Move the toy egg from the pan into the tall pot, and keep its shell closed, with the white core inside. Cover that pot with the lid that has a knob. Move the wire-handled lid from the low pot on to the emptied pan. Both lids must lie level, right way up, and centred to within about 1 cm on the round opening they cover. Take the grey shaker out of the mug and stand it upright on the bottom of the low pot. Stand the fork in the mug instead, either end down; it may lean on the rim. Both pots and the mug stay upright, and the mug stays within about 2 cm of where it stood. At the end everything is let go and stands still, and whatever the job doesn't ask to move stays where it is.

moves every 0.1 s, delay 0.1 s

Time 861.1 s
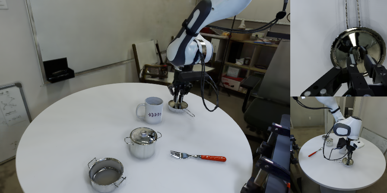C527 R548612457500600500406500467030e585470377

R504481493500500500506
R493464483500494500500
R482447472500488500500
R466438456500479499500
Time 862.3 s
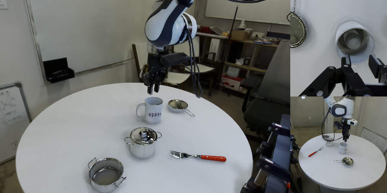C527 R514589429498600500431498428037e581453361

R511514500500494497500
R508506503501495498500
R506501503501496499500
R504498503501496499500
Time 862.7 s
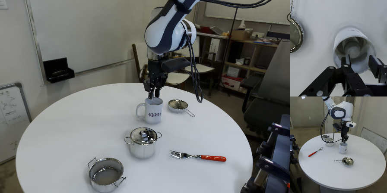C527 R516593428499600499432499427037e580455362

R505498503501496499500
R504498502501496499500
R504498501
R503498500
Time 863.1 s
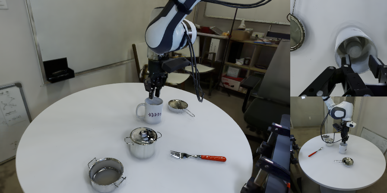C527 R516593429500600500435500424037e580455362

R502498500
R501498499
R501498499
R501498499
R501498499
R501499499
R502499499
R502500498
R502500498
hold
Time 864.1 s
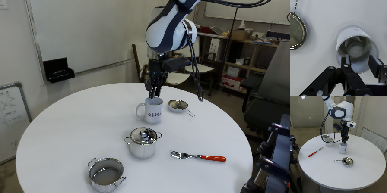C527 R517593429500600500435500424037e580455362

hold
hold
hold
hold
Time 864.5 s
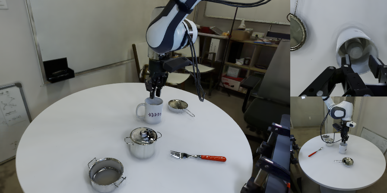C527 R517593429500600500435500424037e580455362

R498507501
R496514502
R495522502
R494530503
R494534503
R493534503
R491530504
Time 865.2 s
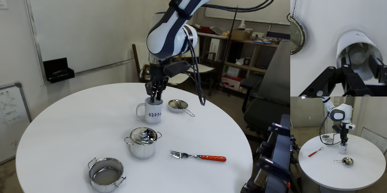C527 R518599428501600500435501424037e579457363

R490526505
R489519505
R489514505
R489510504
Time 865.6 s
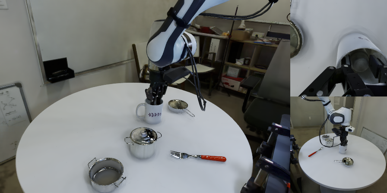C527 R518603428501600501435501424037e577461364

R490508504
R492508503
R495507502
R498504501
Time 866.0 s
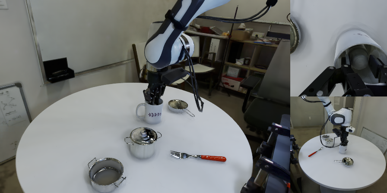C527 R516605429500600501436501423037e576463365

hold
R500499500499501500464
R500498499499501500464
R501498498499501500466
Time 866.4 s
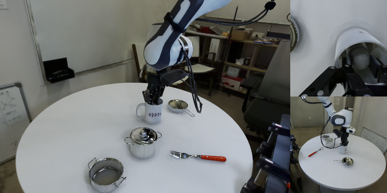C527 R515606430500600501435500424031e576464366

R501499497499501499469
R504490494499500499469
R507480492499500499469
R506466493
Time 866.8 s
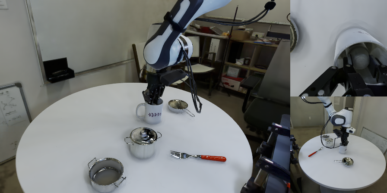C527 R515606430500600500435500424031e577463365

R507453493
R508445493
R510441492
R511440493
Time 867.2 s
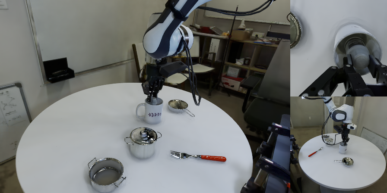C527 R514594430499600499435498424031e579457363

R511440494
R510436492
R509431490502499498490
R499443467502497497490
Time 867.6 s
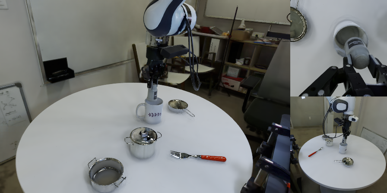C527 R513577430498600498435497424031e584448359

R489456444502495497490
R481477425502493497490
R476492415502492497490
R476503414502491498490
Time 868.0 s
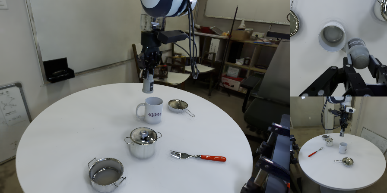C527 R505567413499600497440497420031e586441351

R477508418503491499490
R477512422504491500490
R477514424504490500490
R476517426504490500490
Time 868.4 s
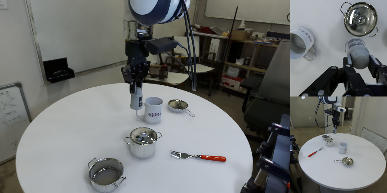C527 R495571387500600497449497414031e582440343

R475520427504490501490
R473527430504491501490
R472533432504491501490
R473540438503492501490
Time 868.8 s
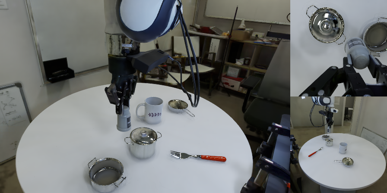C527 R487577363501600497458498409031e578442337

R473545445503493501490
R478542464503495501490
R483539480503497501490
R488526495503498501490
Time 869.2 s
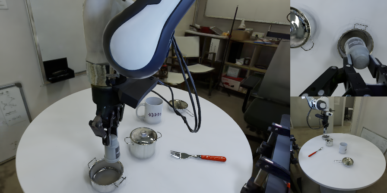C527 R482588347501600497464498407031e571447333

R491514503503499502490
R493505506503500502490
R495501505503500502490
R497500505503500501490
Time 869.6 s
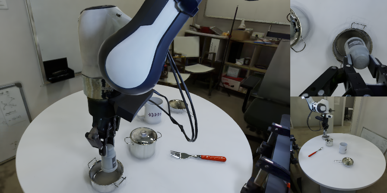C527 R480592346501600497464498407031e568451333

R498501505503500501490
R499501504503500501490
R499502503
R500502502
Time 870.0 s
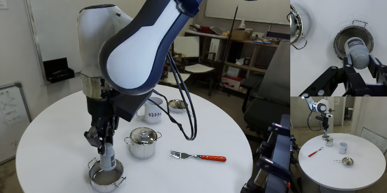C527 R480592347500600499464499407031e568451333

hold
hold
hold
hold
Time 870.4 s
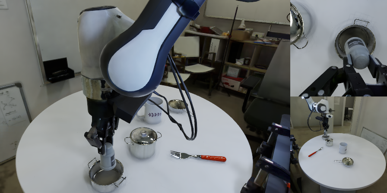C527 R480592348500600500464500407031e568451333

hold
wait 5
R499506499
R497512498
R496522498
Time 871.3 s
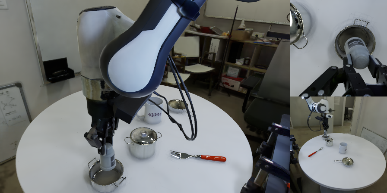C527 R480593347500600500464500407031e567452333

R495530498
R494533499
R493533500
R493527501
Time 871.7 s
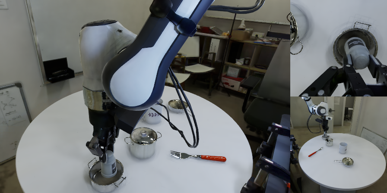C527 R480601347500600500464500407031e565456333

R492521502
R492513502
R493506502
R493503502
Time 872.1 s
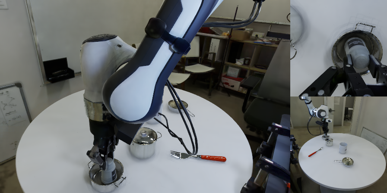C527 R480606347500600500464500407031e563459334

R494501501
R495501501
R496502501
R497502501500500500527
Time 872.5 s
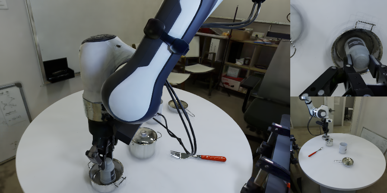C527 R479605347500600500464500407031e562460334

R498502501500500500527
R499502501500500499527
R500501500500500499520
R504491499500500499511
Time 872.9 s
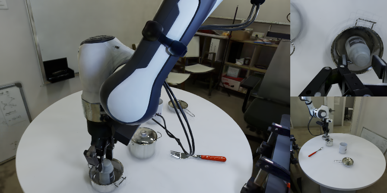C527 R478606347500600500464500407055e562461334

R508482498
R515465500500499499500
R522448502500498499500
R547444507500496499500
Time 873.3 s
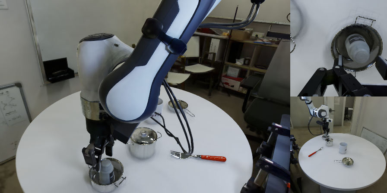C527 R477602348499600501465500406059e564457334

R570445513500495499500
R590458517499493499482
R600470520499491501482
R602482520499490502484
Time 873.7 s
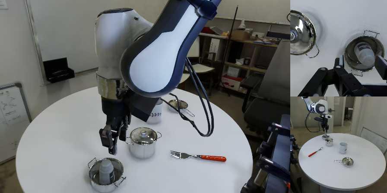C527 R493591353500600501467501406047e574445335

R602490518499489502494
R599496516499488503500
R595499515499488503500
R592502515500488503500
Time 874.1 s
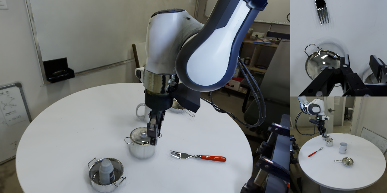C527 R520593361499600501475501403040e584437339

R590505515500489503500
R588510515500489504500
R587514517500489504500
R580521516500490504500
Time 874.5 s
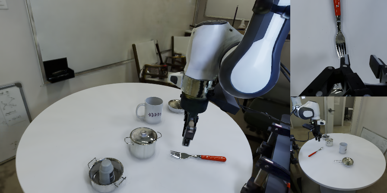C527 R545598367498600501483500401040e589436346

R572528515500491503500
R551530509500493502500
R532530504500494502500
R515520501500495502500
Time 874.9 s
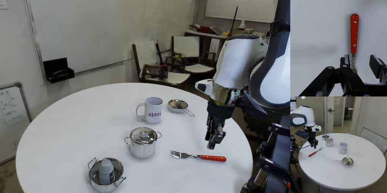C527 R563607371497600500488500401040e590440353

R505511500500496502500
R501503502500496502500
R500498503501497502500
R500496503501497502500
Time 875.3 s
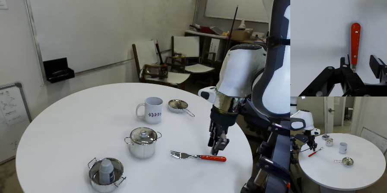C527 R564610371497600500489499401040e587444356

R501496502501497502500
R502496502
R503497501
R504497500
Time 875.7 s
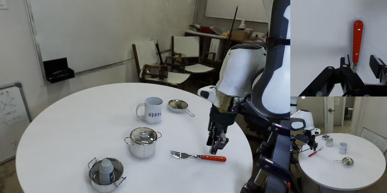C527 R563610372495600501491500400040e587444357

R503498498
R502498498
R500498498
R499498499
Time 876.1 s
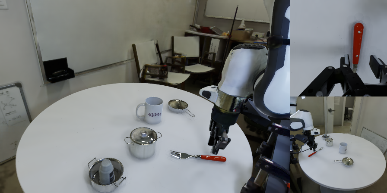C527 R564610371495600500492500400040e587444357

R499498500
R499498500
R499498500
R499498499
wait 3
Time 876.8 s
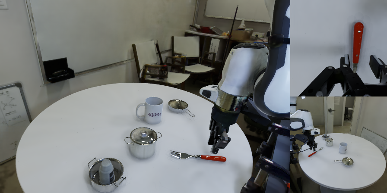C527 R564609372494600501491500400040e587443357

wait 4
R500510500
R499519501
R499528501
R497537501
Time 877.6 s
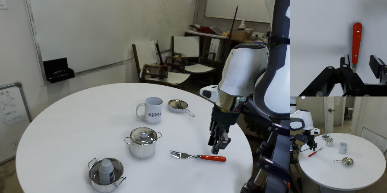C527 R565610371495600500491500400040e586445357

R496537503
R496535504
R496527504
R496520505
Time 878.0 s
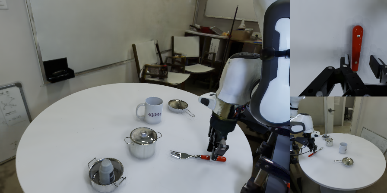C527 R564617370496600500491499400040e582450360

R497514505
R497511504
R498509504
R498509504
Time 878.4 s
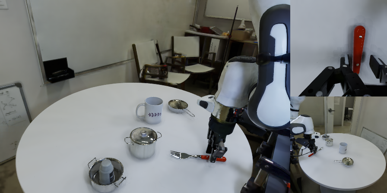C527 R564618371495600500491499400040e581452361

R499509503501500501460
R500508503500500500460
R501505502500500500462
R500502502500500500472
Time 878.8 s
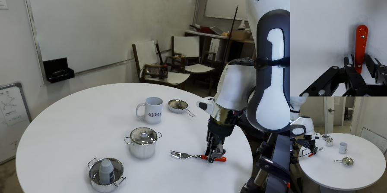C527 R563621371495600500491500400020e580454361

R500500500
R500500500500500500504
hold
hold
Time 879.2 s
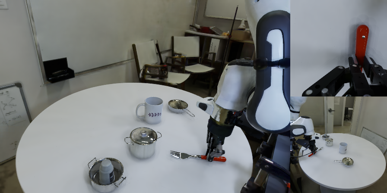C527 R563621371494600500491500400019e580454361

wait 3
R500499499
R500498499
R500499499500500500481
R500499499500500500481
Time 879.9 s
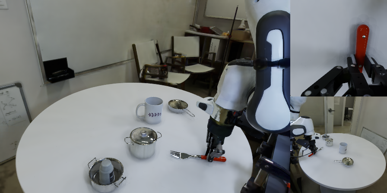C527 R563621371494600500491500400017e580454361

R501499500500500500484
R501499500500500500485
R501499500500500500485
R501499500500500500486
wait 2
R502490499
R503481498
R502464501500498496490
R500447504499496492490
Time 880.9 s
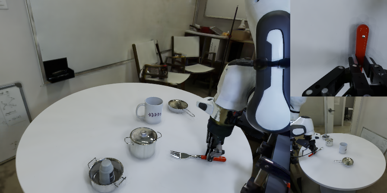C527 R563620371494600500492500400015e581452360

R497434511499493487490
R493426517499491484490
R490425524500490481490
R488428529501489480490
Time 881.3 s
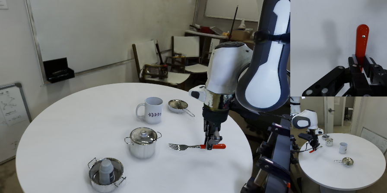C527 R560605376509600499499499400015e588440352

R486434535502487477490
R485439540502486475490
R483442547504485472490
R480445553505484470490
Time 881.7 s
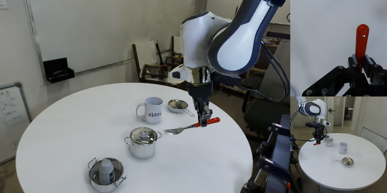C527 R554588385531595503512499401015e592433344

R477446559508482468490
R473449564509481466490
R470454569512481465490
R467456573513482465490
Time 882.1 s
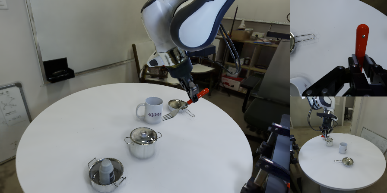C527 R547572400556581517531499405015e585438343

R464459579515482465490
R461460582517483466490
R459467583517485470490
R458474582517487473490
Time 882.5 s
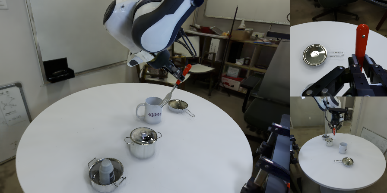C527 R536561420572557540549499413015e572452344

R467489565514490479490
R477502549512494484490
R487503530509497490490
R493497519507499494490
